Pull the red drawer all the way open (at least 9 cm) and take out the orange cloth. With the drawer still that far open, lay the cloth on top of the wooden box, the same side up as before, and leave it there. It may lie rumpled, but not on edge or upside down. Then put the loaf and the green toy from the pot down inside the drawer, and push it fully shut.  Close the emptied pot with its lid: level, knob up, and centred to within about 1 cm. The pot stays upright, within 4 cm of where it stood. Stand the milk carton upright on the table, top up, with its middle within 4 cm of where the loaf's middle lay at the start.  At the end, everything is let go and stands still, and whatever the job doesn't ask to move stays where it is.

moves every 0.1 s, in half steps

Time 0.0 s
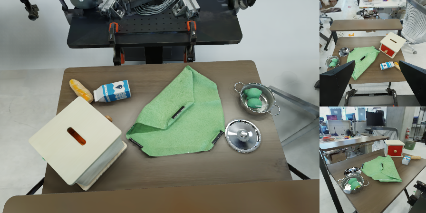C563 R492558352498569428400497500086

R498502494502502499500
R494512479503506497500
R486524457506514495500
R481536438511522494500
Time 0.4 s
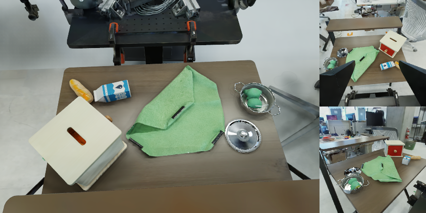C563 R491561348497571430400499503086

R473550422512528493500
R468566413514530491500
R464584408514534491500
R461598408515538493500
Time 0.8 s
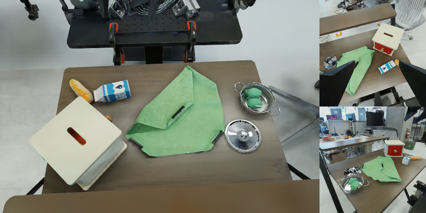C563 R484577329485579441404502527086

R461610411513538494500
R462618418513538494500
R463622429512536496500
R463620442510534497500
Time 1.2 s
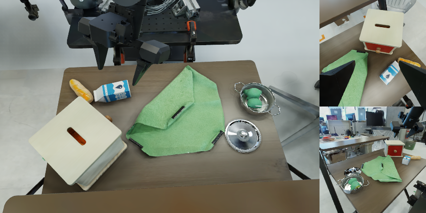C563 R478598316475584452413501549086

R468610454507530499500
R475594466506524501500
R482572478503518500500
R488544489503512500500
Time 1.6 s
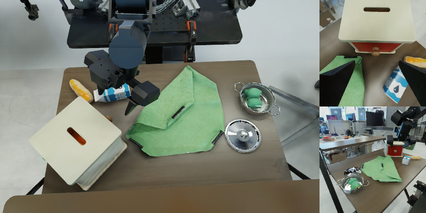C563 R472620309467586462423498563086

R495516494
hold
hold
hold
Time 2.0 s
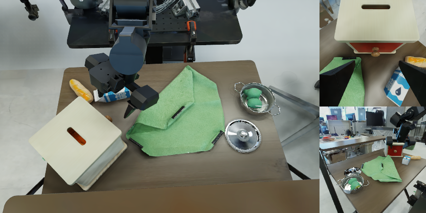C563 R472621308466586463424498565086

hold
R495508494500500500460
R490516488497500500460
R487522484498500501468
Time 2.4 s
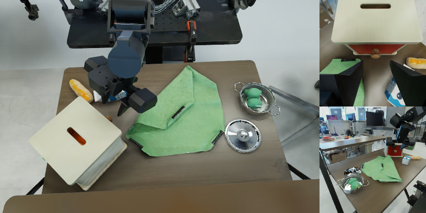C563 R470623307466586462424498565041

R487524484500500500490
R487524484500498500507
R487524484
R489522483
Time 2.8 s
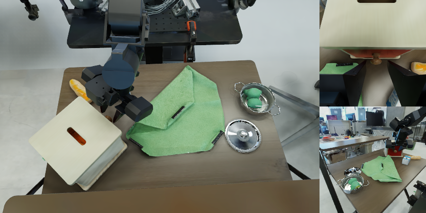C563 R468628304466586462424498564039

R491520486
R495510494500500500469
R500502497500500500469
R502500499500500500484
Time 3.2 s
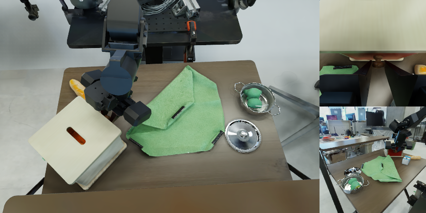C563 R467630303466586462423498564019

R500498500500500500490
R500498500500500500490
R497500500500500500490
R509500508
R515500519
R519502523
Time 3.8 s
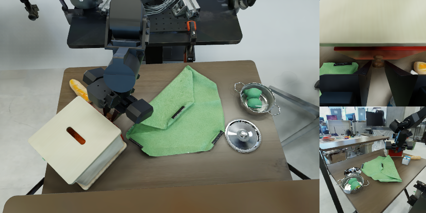C563 R469630305466586462423498564019

R519502523
R519502523
R520502525
R515502519
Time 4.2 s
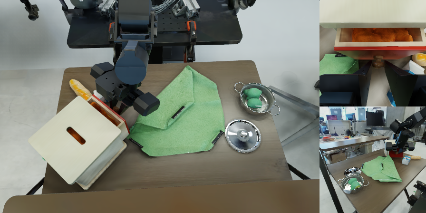C563 R473630309466586462423498564019

R514502517
R516500520
R520502525
R519502523
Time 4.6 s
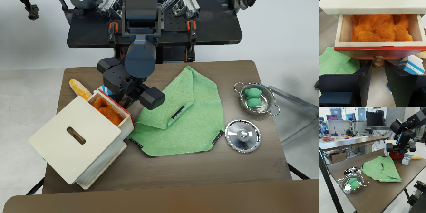C563 R476630314466586462424498564019

R519502523
R520502522
R515500519
R513502516
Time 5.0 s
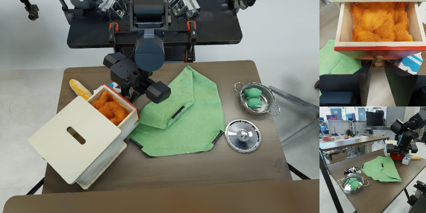C563 R479630317466586462424498565019

R511502514
R513502516
R514502517
R514500517
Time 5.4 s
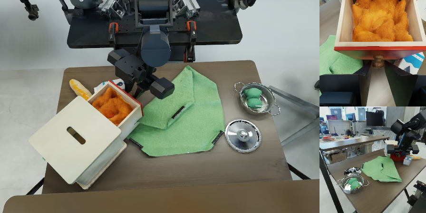C563 R482630320466586462424498565019

R513500516
R510502510500500500515
R503500503500500500515
R498500501500500500512
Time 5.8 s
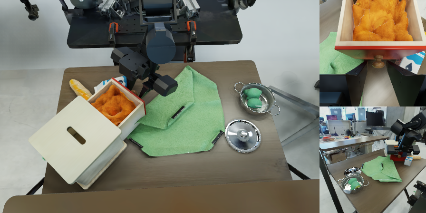C563 R483630322466586462424498565036

hold
hold
hold
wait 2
R501490502
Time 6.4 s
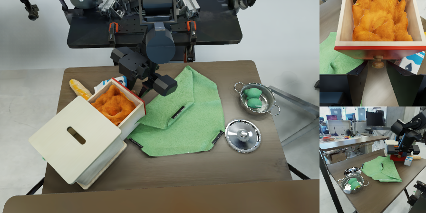C563 R483630322466586462424498565034

R501478502
R503468500
R501468502
R501468502
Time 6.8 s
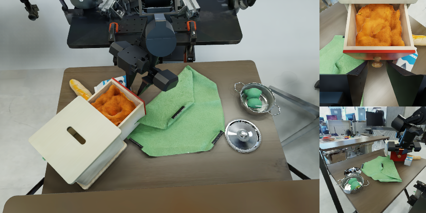C563 R483624322466586462424498565034

R501468502
R501468502
R500476500
R499476498503500497500
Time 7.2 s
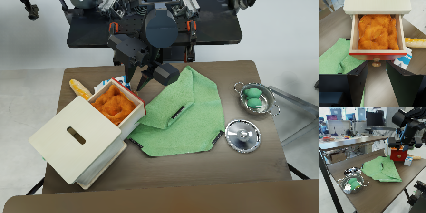C563 R484619322466586462423498564034

R497472497
R499478498
R493486495508500494500
R492486491511500488500
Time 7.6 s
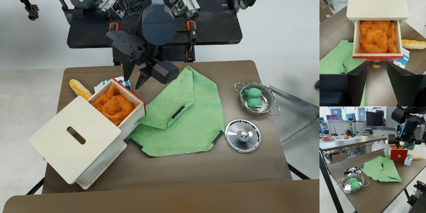C563 R483615322469589465424498565034

R488486489514500489505
R491494489514500489505
R491496489512500490500
R491498492511500491500
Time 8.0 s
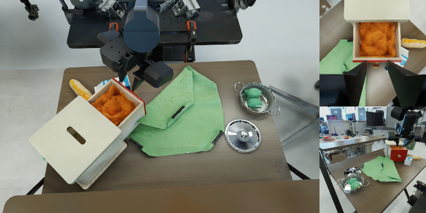C563 R481613320476593474424499565038

R495500494506500495500
R495500494506500495500
R495500494508498494500
R495498494508498494500
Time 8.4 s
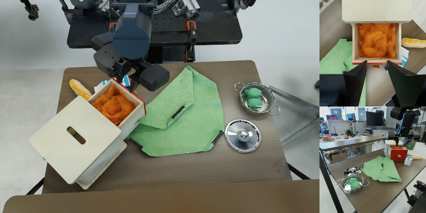C563 R480613319480595478424499564038

R494498492508500494500
R495502494508500494500
R495500494506500495500
R496500495506500495505
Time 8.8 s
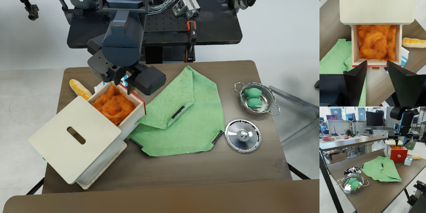C563 R479613317484597483423498564038

R492498493506500495505
R493500495508500494500
R492500493508500494500
R493502495508500494500
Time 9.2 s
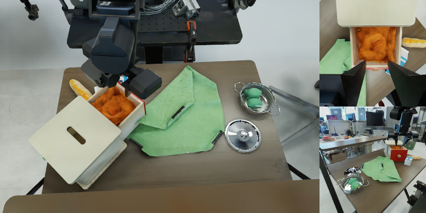C563 R478614316488599488424498564042

R495500494508500494500
R497500497
hold
hold
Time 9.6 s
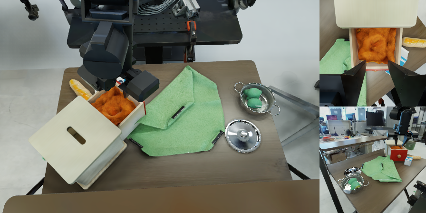C563 R477614316490599491424498565042

hold
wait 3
R500506500
R500510500
R498512501
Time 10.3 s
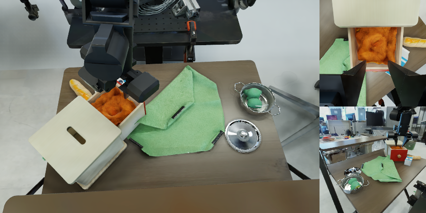C563 R477615316490599491424498565042

R500512500
R500512500
R499508498498498501500
R498510501
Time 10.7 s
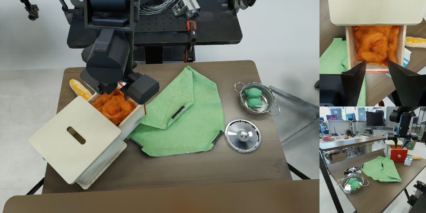C563 R477617316490599491423498564042

R498510501
R499506498
R499506498
R499506498
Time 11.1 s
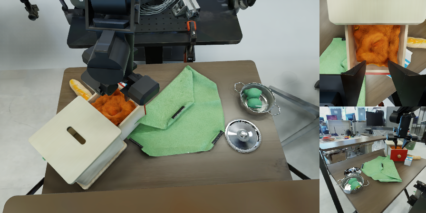C563 R477618316490599490423499564042

R498508501
R500508500
R500510500
R500510500
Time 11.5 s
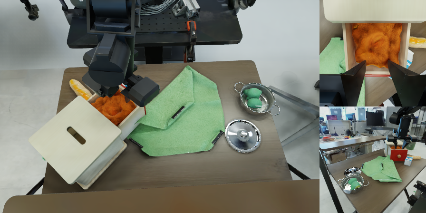C563 R477620316490599490423499564042

R499508498
R497504500500500500460
R498502501500500500460
R500502500500500500472
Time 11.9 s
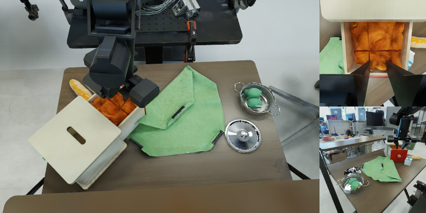C563 R477621316490599490423498564025

R500502500500500500475
R499498498500500500475
R500500500500500500475
hold
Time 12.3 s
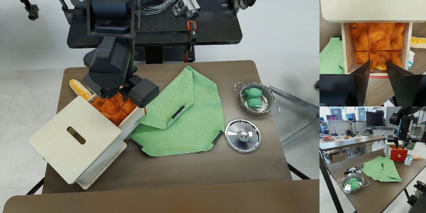C563 R477621316490599490423499564025

hold
hold
hold
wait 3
R500488500
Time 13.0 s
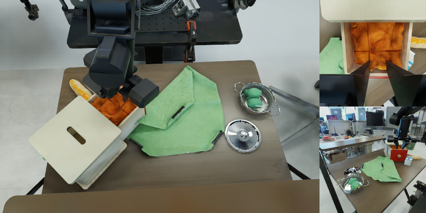C563 R477621316490599490423499564025

R499476498
R497472497
R499478498498496501490
R499482498
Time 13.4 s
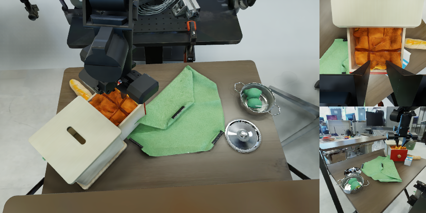C563 R477616315490599490422499563025

R499484498498488501490
R499480496497484503490
R496482495500476503490
R495480494498472501490
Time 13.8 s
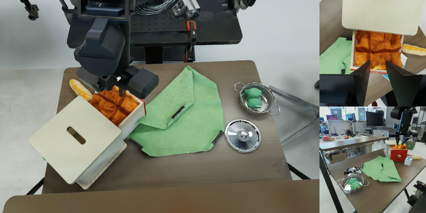C563 R476612314490599487415498553025

R498484494498472501490
R497490497498474501490
R497488497498476501490
R498488494498476501490
